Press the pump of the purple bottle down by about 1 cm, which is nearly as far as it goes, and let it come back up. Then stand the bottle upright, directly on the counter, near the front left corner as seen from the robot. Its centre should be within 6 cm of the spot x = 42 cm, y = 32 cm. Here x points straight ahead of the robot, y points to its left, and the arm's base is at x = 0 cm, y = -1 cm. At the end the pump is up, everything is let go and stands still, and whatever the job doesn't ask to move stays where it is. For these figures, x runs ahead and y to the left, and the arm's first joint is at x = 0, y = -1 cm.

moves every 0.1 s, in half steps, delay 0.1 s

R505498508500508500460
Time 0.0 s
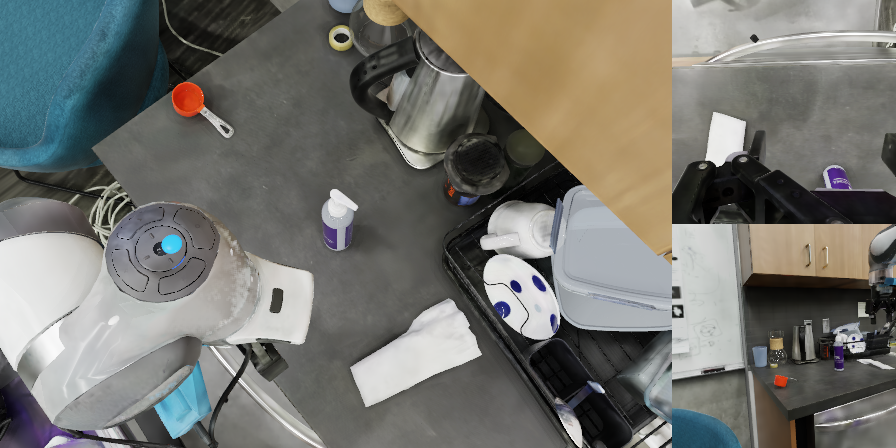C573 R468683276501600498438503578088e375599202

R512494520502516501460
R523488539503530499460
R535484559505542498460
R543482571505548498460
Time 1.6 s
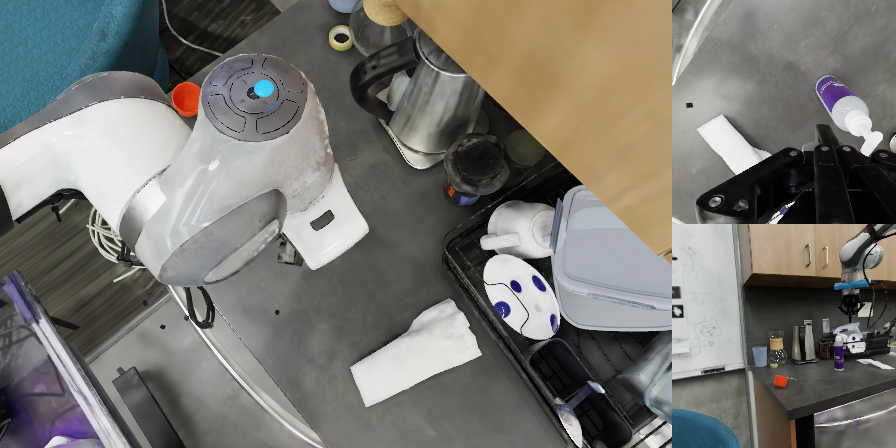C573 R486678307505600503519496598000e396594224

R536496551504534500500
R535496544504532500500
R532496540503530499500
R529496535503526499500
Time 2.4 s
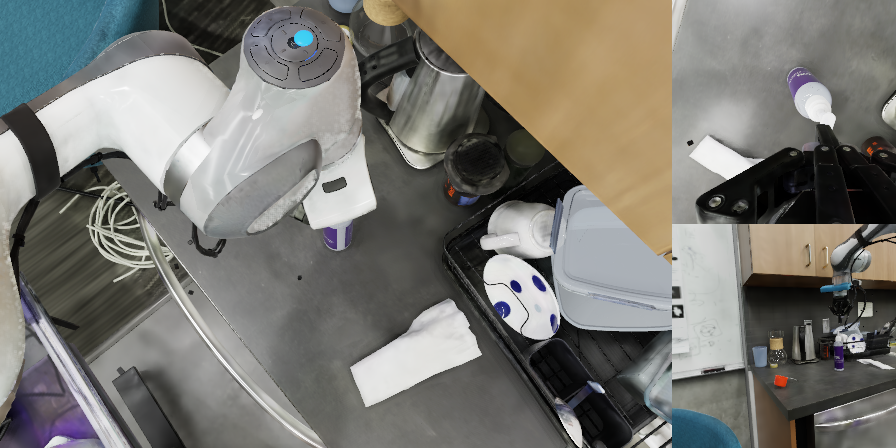C573 R492679318505600505544493589000e404595230

R524496520501516496500
R523498518499514497500
R520498514499510497500
R516498508499508497500
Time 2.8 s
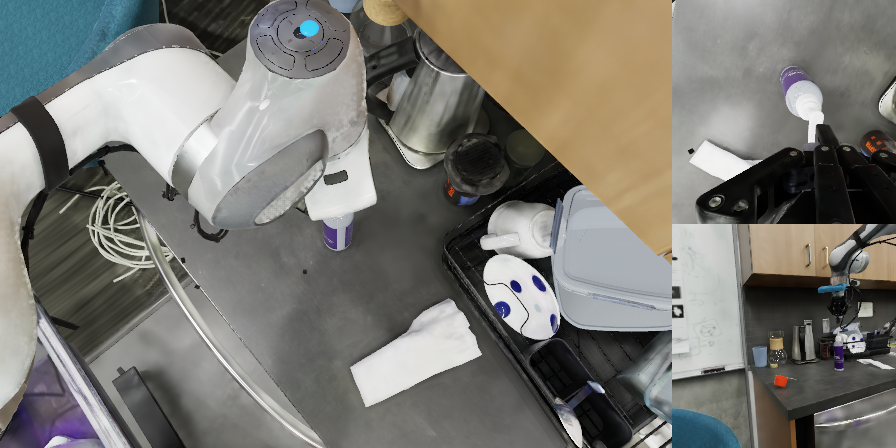C573 R494679320506600506550492586000e406595232

R513496505
R512494502
R512494502
R508496501
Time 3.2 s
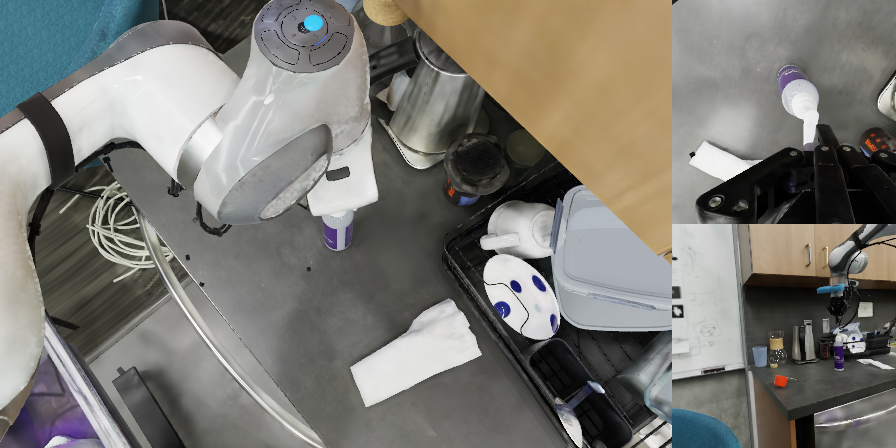C573 R495679321506600505552492585000e407595232

R506498500
hold
hold
hold
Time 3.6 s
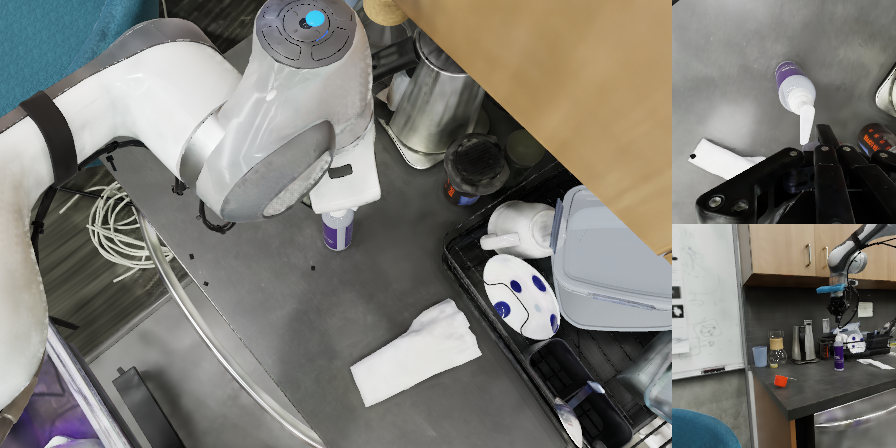C573 R496678321507600505552492585000e408595233

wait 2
R500518496
R503538493
R501550492
R500558494
R498556495
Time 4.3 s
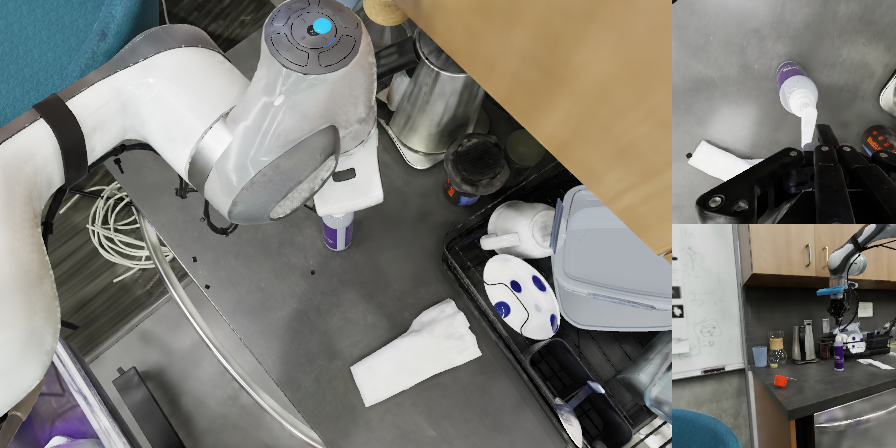C573 R496682321506600504552493585000e409596234

R498552495
R496548494
R494544493
R493540491
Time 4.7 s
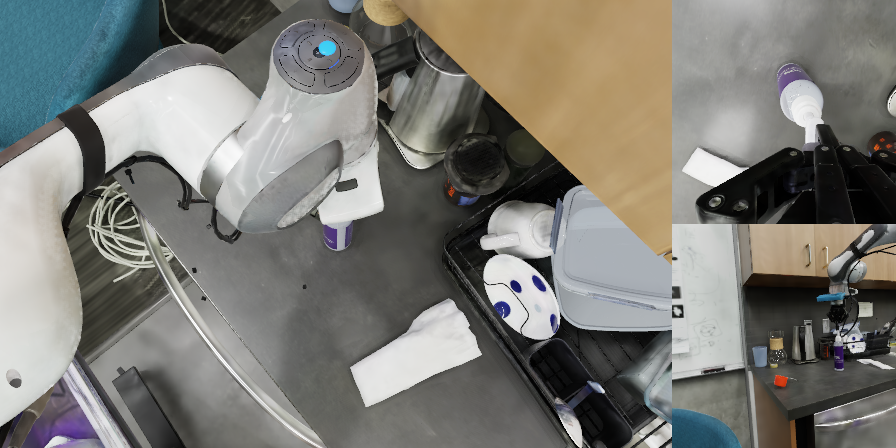C573 R497688321506600505552493585000e410596235

R491538490
R491540490
R491542490
R491544490
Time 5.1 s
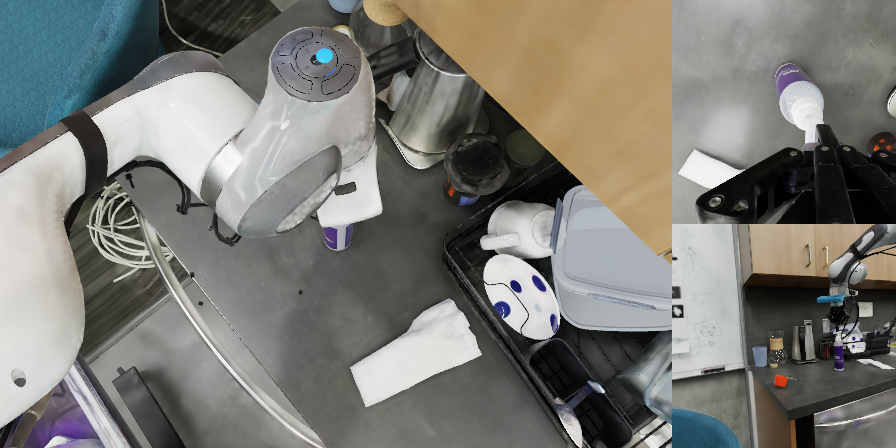C573 R497690321507600505552492585000e410596235

R491548490
R491550490
R489550489
R488550487
